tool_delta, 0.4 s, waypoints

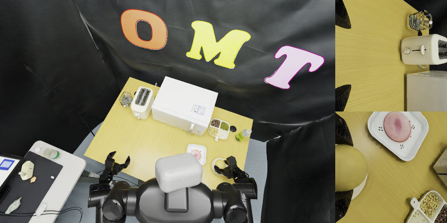R 407 1278 157, -23 85 47, 91 1 42, 70. L -288 1202 216, 24 58 78, 95 3 -31, 92. Camera 1343, 2 91 41, 100 -2 0

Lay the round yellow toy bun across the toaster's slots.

R653372561519534481459
